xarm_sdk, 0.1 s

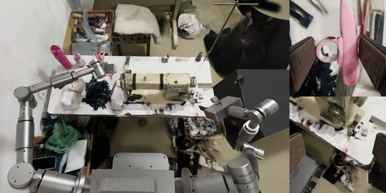R 371 -374 309, 46 27 -84, 51 -86 0, 77. L 662 220 125, 32 -3 -95, 3 -100 4, 48. Camera 49 -46 1207, 37 1 -93, 1 -100 -1
right.set_servo_cartesian([370.6, -374.0, 309.4, 179.7, -32.4, 30.6])
right.set_gripper_position(844)
left.set_servo_cartesian([662.3, 219.8, 124.9, 177.5, -18.7, 2.3])
left.set_gripper_position(528)

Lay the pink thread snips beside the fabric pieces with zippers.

right.set_servo_cartesian([370.6, -374.0, 309.5, 179.6, -32.4, 30.6])
right.set_gripper_position(849)
left.set_servo_cartesian([715.2, 196.4, 95.5, 177.5, -18.7, -1.2])
left.set_gripper_position(68)
